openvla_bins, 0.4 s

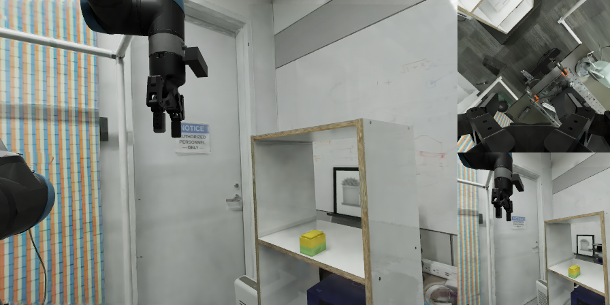R -127 -42 476, 3 100 -4, -12 -4 -99, 85. Camera 235, -4 -100 3

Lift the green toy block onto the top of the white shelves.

149 141 127 132 114 113 186
